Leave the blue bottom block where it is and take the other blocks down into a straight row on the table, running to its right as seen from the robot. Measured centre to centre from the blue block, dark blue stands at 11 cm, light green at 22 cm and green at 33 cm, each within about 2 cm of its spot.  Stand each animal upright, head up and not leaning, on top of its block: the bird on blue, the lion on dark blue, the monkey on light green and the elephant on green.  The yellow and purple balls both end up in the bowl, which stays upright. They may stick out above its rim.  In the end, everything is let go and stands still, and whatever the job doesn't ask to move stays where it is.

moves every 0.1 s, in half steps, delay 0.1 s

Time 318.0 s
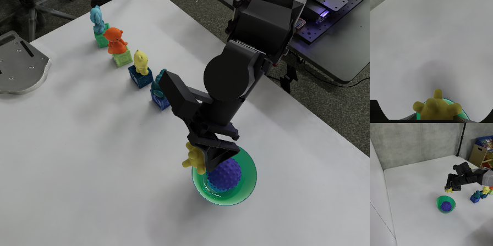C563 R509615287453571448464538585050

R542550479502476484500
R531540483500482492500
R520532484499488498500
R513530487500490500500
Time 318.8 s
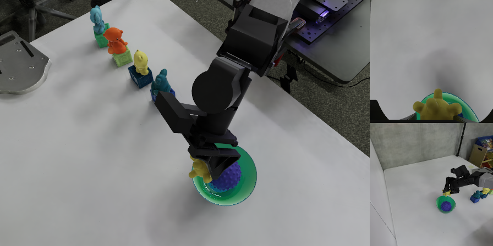C563 R512620284464573442459544580050

R517560506509494496500
R517554506509494496500
R518550504509494498500
R518548504509494498500
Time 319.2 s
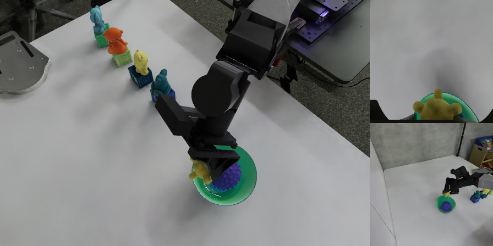C563 R513622284464573442459544580050

R517548506509494498500
R517548506509496498500
R517542506509496498500
R514526501505496497500
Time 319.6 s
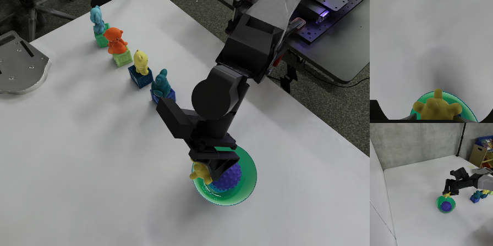C563 R513626285466574443458543580050

R507508497
R500494498
R499490498
R496490499
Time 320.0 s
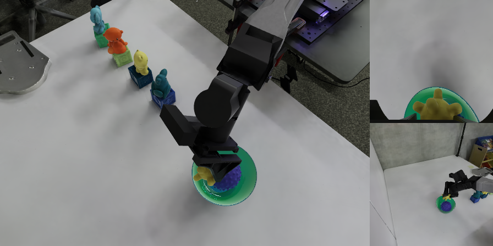C563 R515629285467576444457541580050

R496490499
R496492499
R496492499
R496492499
R496492499
R496492499
R496492499
R501498494
R506506491
R509512488
R514518485
R518526484
R520532484
R515534489
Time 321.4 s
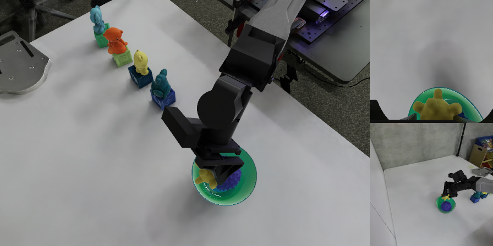C563 R516629283467575442456542579050

R509536496
R502532499
R500526498
R502530500502506500500
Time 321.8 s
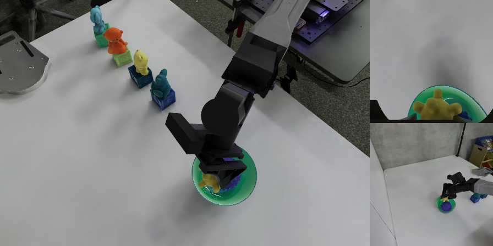C563 R518631282468575442455542579050

R503534503504506499500
R504536507505506497500
R506540510507504497500
R504542509507504497500
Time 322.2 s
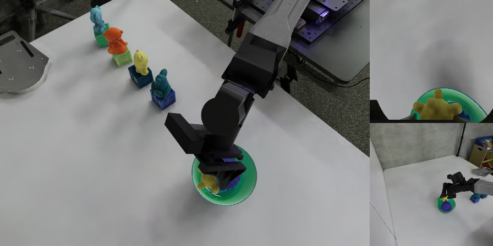C563 R517631281467573440455543578050

R504540509507504497500
R504540509507504497500
R504534507505504497500
R504530507505504497500
R503530507505504497500
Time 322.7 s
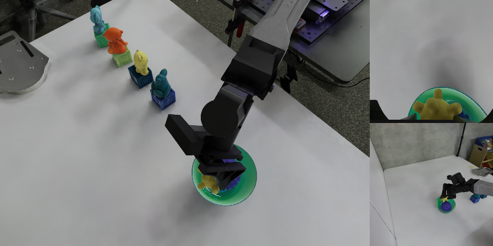C563 R517632281468574441455543578050

R504528507505504497500
R503524507
R501512504
R501506502
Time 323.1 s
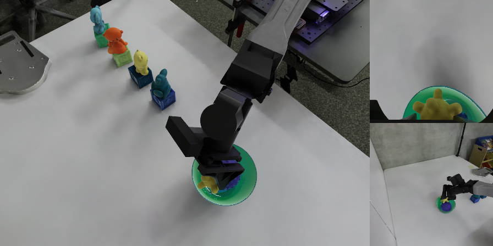C563 R517635282467575443457542580050

R502506500
R504506501
R504504501
R504504501
R502502500
R502502500
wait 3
R502498500500500500520
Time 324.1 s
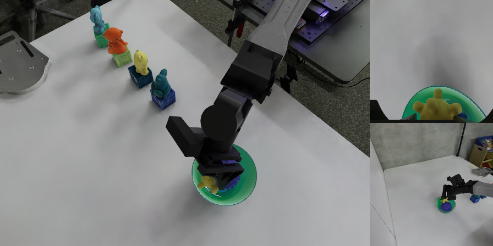C563 R517635282467575443457542580050

R500496498500500502520
R500496500500500502514
R498492500
R494484499
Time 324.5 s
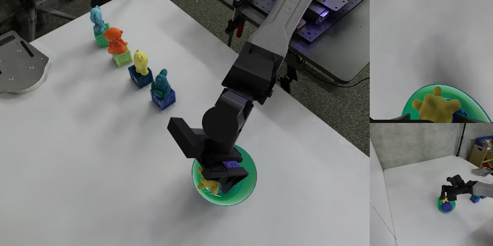C563 R518636282467576443457542580070

R495476497
R492464492493500503500
R490452489491500504500
R489440487490500506500
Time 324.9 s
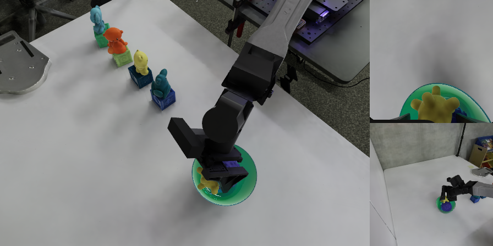C563 R518637283468576444457541581070

R489428487490500508500
R487412485488500509500
R486396482486500509500
R486380480483500510500
R483360477480500514500
R481360475478500513500
R483340475476500515500
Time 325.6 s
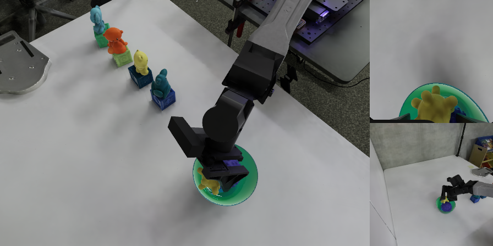C563 R519635283468577444458541581070

R485354478478500513500
R486344482478500513500
R495336497483500510500
R495352497486500509500
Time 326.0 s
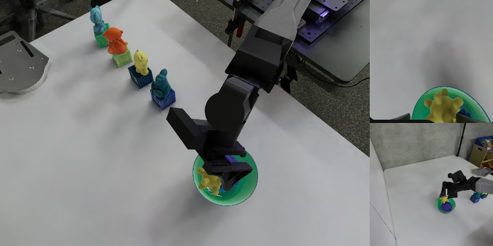C563 R518627282466574442457542580070

R498334501483500510500
R493350494481500512500
R502336511486500509500
R502358511488500507500
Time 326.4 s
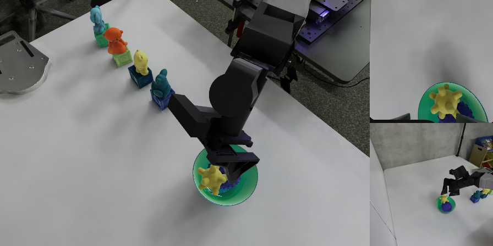C563 R519618285467575443457542580070

R509352523490500506500
R512352529493500504500
R516346537493500504500
R502356517486500509500
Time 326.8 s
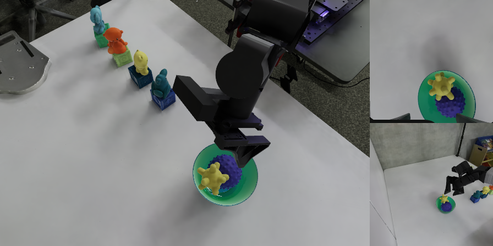C563 R524611291471581449459538583070

R498368510483500510500
R499388514488502507500
R498406510488502507500
R491406502486502509500
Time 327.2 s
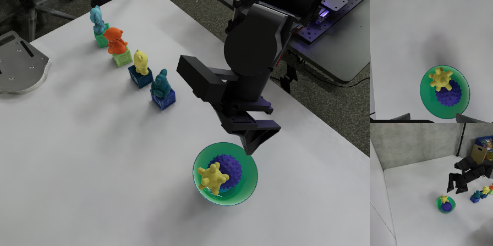C563 R526604294471582450459537584070

R488404497483500510500
R489404495483500510500
R489402495481500512500
R487402493481502512500
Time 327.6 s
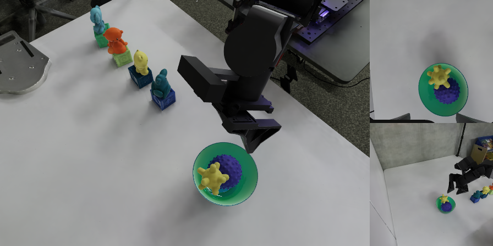C563 R526604295472583451460536584070

R487410495483502510500
R490432498488500507500
R494466499493500504500
R500496502
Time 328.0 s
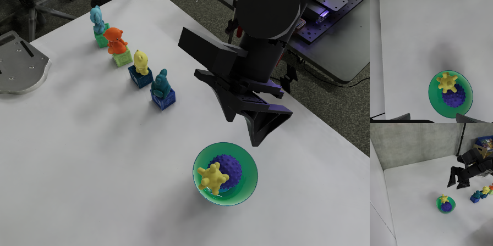C563 R525592293468577444458541581070

R499512504
R499518504
R499518504
R501518504
R499518504
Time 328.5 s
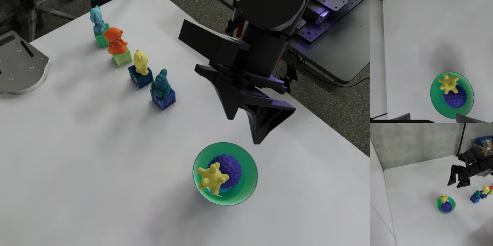C563 R525591293467576444457541581070

R500512502
hold
hold
hold
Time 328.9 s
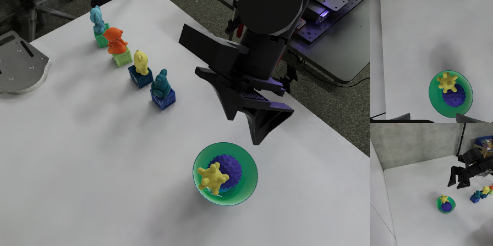C563 R525592293468577445458541581070

hold
hold
hold
hold
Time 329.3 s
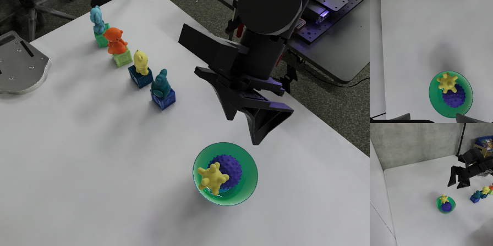C563 R525592293468577444458541581070

hold
hold
hold
hold
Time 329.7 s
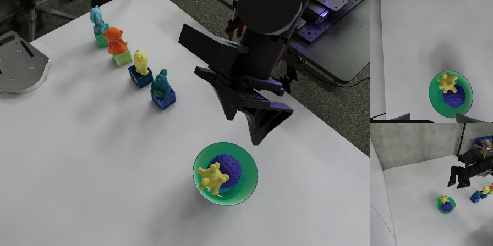C563 R525592293468577444458541581070

hold
hold
hold
hold
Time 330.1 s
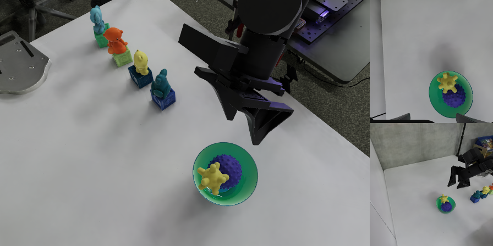C563 R525592293468577444458541581070

done
